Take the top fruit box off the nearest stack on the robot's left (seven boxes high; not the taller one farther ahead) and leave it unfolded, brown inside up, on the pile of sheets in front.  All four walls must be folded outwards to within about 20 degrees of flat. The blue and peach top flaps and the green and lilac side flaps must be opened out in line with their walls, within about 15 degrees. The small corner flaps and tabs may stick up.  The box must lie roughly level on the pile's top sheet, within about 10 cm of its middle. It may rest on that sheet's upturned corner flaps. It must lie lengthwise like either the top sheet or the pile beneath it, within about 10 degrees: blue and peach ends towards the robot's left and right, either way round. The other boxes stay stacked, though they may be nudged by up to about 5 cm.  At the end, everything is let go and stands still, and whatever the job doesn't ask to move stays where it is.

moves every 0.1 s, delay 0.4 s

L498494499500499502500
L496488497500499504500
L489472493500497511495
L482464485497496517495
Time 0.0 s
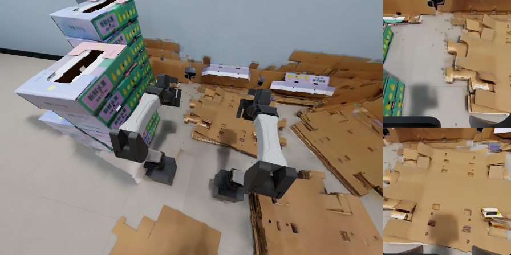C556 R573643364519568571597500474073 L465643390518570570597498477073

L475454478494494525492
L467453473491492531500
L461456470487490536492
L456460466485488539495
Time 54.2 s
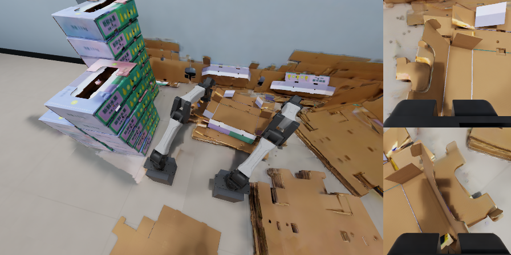C556 R650688382541587528558499418000 L525686440522578559593501464000

L500498500
L500498500
L500498500
L500498501
L500498500
L500498500
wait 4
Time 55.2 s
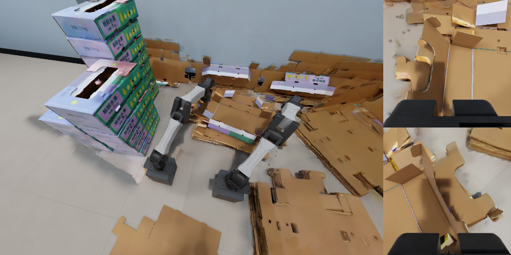C556 R650687382541587528558499418000 L525687440522578558593501464000

L500498501
L500496502
L501495502
L501496501
R500506498 L500500503
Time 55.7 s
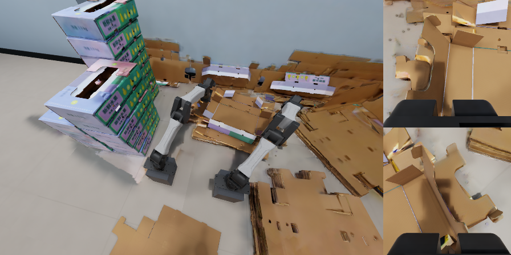C556 R650687383542586528558499418000 L525688440521579558593501464000

R500511497 L497504504
R499524494498500502500 L493516506
R496538489496501504500 L488527508
R500546484495501505500 L485529511
R505552480495501506500 L485527515
R516548477496501505500 L487520515503500498500
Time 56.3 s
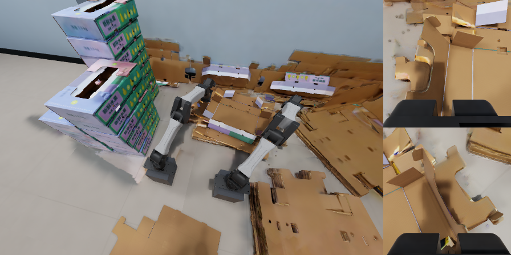C556 R651687383543585529558499418000 L525689440522578558593501464000

R523550474496500505500 L489517513502501498500
R524552472495499506500 L485519512
R524551475495498507500 L480519514
R522548481496497505500 L475526516
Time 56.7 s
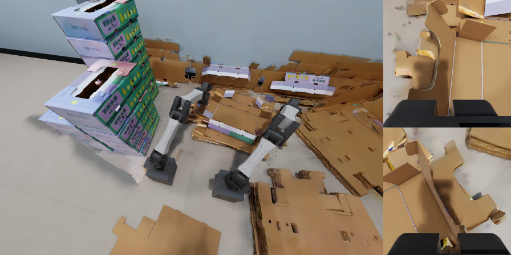C556 R652692381543586529557499418000 L520698442521579558594501465000

R520545484497497505500 L471534515
R514548485497497505500 L472542512
R513552486498497505500 L475551509
R508556486497497506500 L480558504497502502500
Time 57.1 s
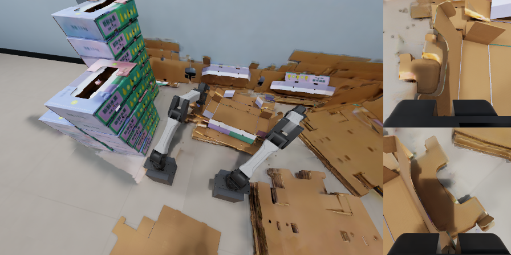C556 R661700375543587526555498416000 L517700445522577560594500465000

R506558487497497506500 L484560502496502502500
R503555490498498505500 L489555500497502501500
R500552492498498505500 L492552499497502500500
R498547493499498504500 L494546497497502500500
